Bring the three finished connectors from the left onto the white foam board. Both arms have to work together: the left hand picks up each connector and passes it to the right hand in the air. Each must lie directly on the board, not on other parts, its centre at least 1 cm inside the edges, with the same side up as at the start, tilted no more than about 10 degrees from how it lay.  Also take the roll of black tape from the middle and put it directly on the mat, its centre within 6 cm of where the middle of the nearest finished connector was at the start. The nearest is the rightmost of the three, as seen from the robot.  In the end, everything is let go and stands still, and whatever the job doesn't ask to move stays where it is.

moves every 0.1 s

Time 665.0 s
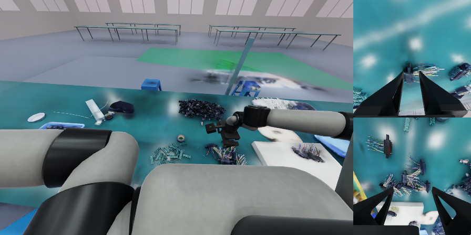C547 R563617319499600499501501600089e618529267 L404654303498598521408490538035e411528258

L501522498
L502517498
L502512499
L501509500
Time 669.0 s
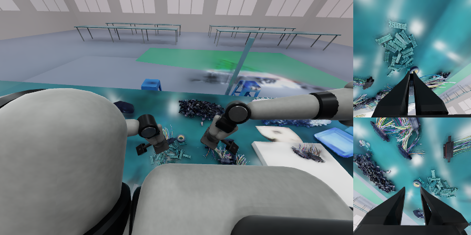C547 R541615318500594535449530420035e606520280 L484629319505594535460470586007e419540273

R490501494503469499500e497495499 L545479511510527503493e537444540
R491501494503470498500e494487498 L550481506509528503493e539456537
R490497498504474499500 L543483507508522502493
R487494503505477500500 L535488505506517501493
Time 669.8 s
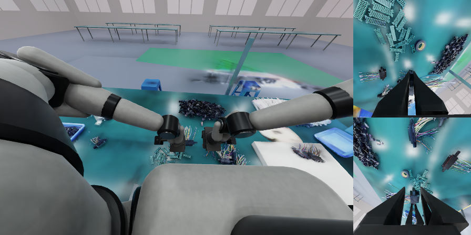C547 R536615316483592536499537407035e599508279 L508622318519590539500460592007e437521289

L498498503
L500497504
L500498503
L500498503
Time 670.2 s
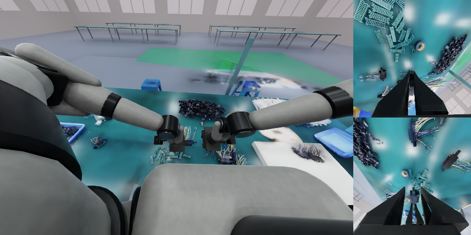C547 R536615316482592536499537407035e599508279 L507622318518590540501459591007e438520289

hold
hold
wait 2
R493505502499500499500
R486511504497501499500
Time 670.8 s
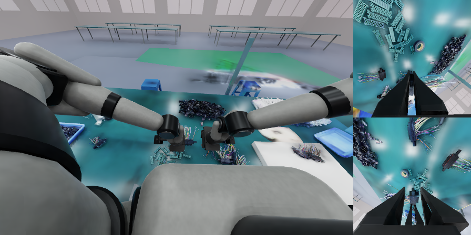C547 R534616317482592535499535406035e597509281 L507622319519590540501459591007e438520289

R483514504497500499500
R486515503e475499520
R490512502e475493514
R490505503
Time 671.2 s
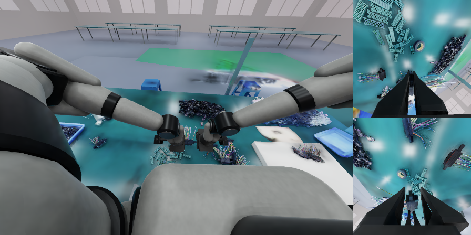C547 R530621318484593532500532405035e590510288 L507622319519590540501459591007e438520289

R493500504501500500465
R497501501500500500465
R499500500500500500480
R500501500500500500492
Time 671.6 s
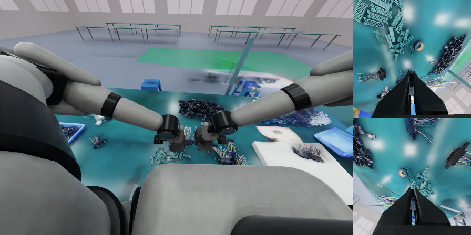C547 R529621318484593533500533406008e589510289 L507622319518590540500459591007e438520289

R500501500500500500492
R499500500500500500492
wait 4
L501500500500500500529
L501500500500500500529
L500500500500500500522
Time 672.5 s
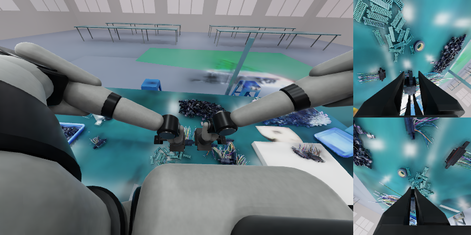C547 R529622318484593532500533405007e589510289 L507622319519590540501459591033e438520289

L500500500499500500505
hold
hold
hold
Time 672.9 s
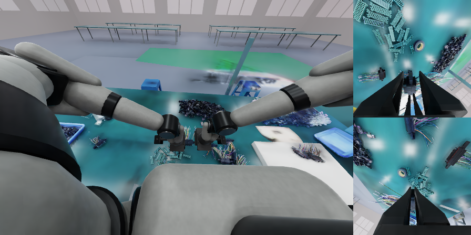C547 R529621318483593532500533406007e589510289 L507622319519590540501459591035e438519289

R506499500 L490499499
R512498500 L481498499
R522498499500504500493 L466498500500492501500
R528498498499507501493e507485483 L460497505499485500500
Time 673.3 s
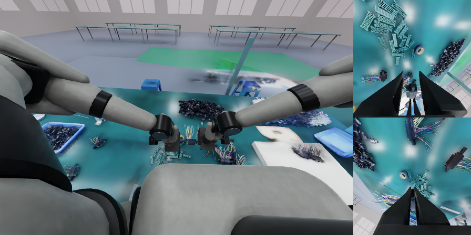C546 R531621317485593533497533406007e588509284 L496621318517590540496460592035e432515284

R529498498498513502493e508487483 L460501506497477499500e491487482
R529498503499518501493 L464504505496472499500e494492488
R529498505500519501493 L466503509497471500500
R530500502499519502493 L467503509496470499500
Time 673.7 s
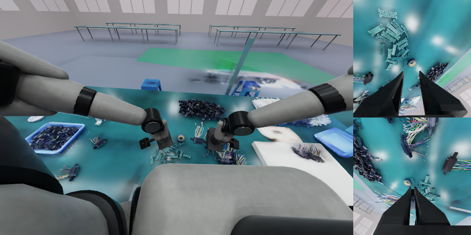C546 R542621317490594534475530408007e592506278 L483621321504592539460466585035e428513279

R531501501498520502493 L463507504495469499500
R532501500498520501493 L464507504495470498500
R531501501498520501493e520508482 L465507504496470497500
R530501501498520502493e520509482 L465506505497470498500
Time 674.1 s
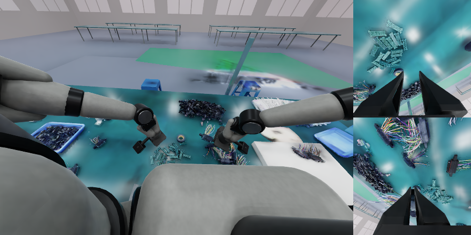C546 R553620318496594534450527418007e598507272 L469624324492594532426473562035e424515275

R531503498497520502493 L465506504496470497500
R532503496497520501493 L466506505497470497500
R532501500498520501493 L465506505498470497500
R531500500498520501493 L466507503497470496500e489508488
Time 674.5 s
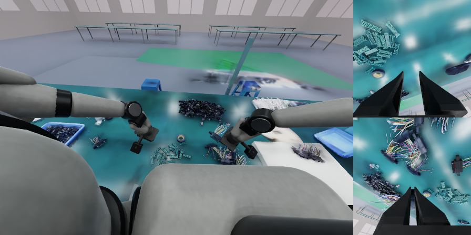C546 R565621318503595530429523434008e603508266 L457625327486596523406480526035e421516271

R531501499498520501493 L465506503498470496500e489508488
R530501499499519501493 L464508501498469496500
R531501499499519502493e510504484 L465509499498470496500
R531501499499520502493e509504485 L465506504499470496500
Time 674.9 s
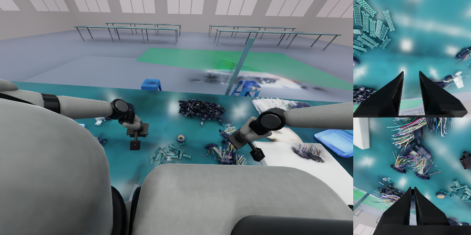C546 R574621318507596527415520451008e606509261 L446627329485598516401487489035e418518268

R532502498499521502493 L465506503500470496500
R531503497498520502493 L465507502500470496500
R530501500499519502493 L466507501500470496500
R529500502500519502493 L466507502501470497500
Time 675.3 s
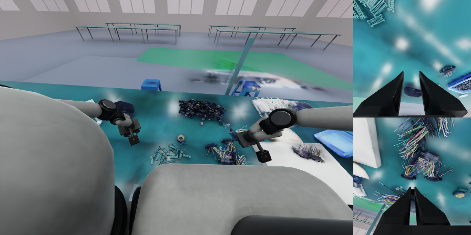C546 R588621317511597522404516479008e608509256 L431628333487599511417495444035e416519265

R530501499500520502493 L466507501501470497500
R530501499500520502493 L466507500501470497500
R530501499501520502493 L466507501502470497500
R530501500501520502493 L466507501503471497500
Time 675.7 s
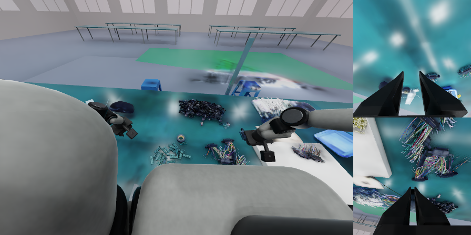C546 R599622317514597518401513506008e609510253 L419630335488599509448502414035e414521264

R531501499500520502493 L467507501503471497500
R531501499501520501493 L467507502503470498500e494510497
R530501499501520501493 L468507503504470499500e495511499
R530502498501520502493 L468510497502470498500
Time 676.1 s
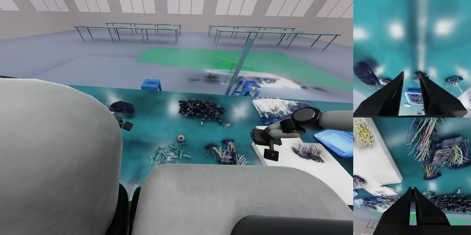C546 R610622317515598515406510533008e610510251 L405631338487599511490509401035e413524264

R530501499501519502493 L470511497502471498500
R530501498501519502493 L466506504504471500500
R530501498501520502493 L473507506505472500500
R531501498501520502493 L473508505505472501500
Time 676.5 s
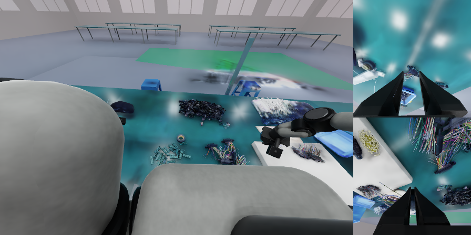C546 R621622318515598513418506557008e611511251 L391633340483598511533516407035e413528267

R531501497501520501493 L472510502504471501500
R530502497501520501493 L471509504504471501500
R530502497501520502493 L472510505504472501500
R531501498501519502493 L473513504504472501500
